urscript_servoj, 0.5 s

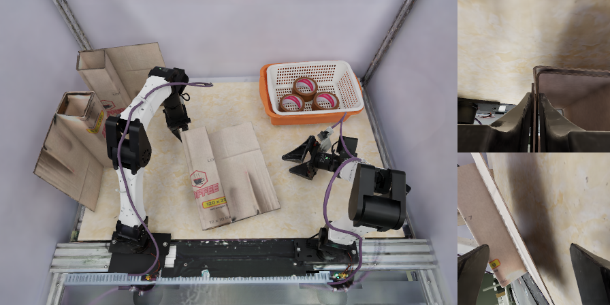R joints -11 88 32 2 -61 31, 283 -197 79, 43 81 -39, -7 -40 -91, 87. L joints -14 125 116 -88 5 -31, 349 187 118, -13 -7 -99, 30 -95 3, 7. Camera -176 -26 961, 49 5 -87, 5 -100 -3
servoj([-0.1857, 1.5308, 0.5632, 0.0316, -1.0704, 0.5447]) # right
rq_move(0) # right
servoj([-0.2403, 2.1730, 2.0297, -1.5298, 0.0934, -0.5440]) # left
rq_move(235) # left

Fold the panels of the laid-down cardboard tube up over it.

servoj([-0.1880, 2.3731, 2.0319, -1.4897, 0.1338, -0.4750]) # left
rq_move(255) # left
